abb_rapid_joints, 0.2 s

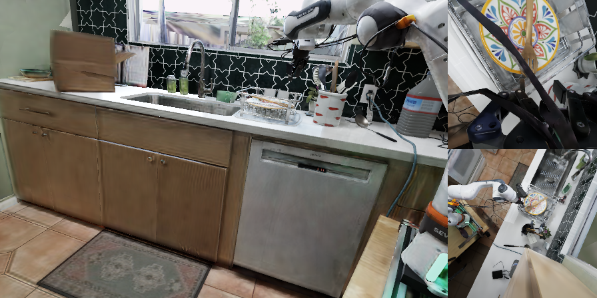R joints 2 33 -47 -73 17 123 146, 442 669 233, 37 26 -89, 93 -16 34, 52. Camera -715 113 286, 73 59 -35, 66 -75 10
MoveAbsJ [2.4,32.9,-46.9,-73.3,16.8,123.0,146.4], vmax, fine, tool0;
g_MoveTo 52.5;

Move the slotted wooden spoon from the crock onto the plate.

Stop;
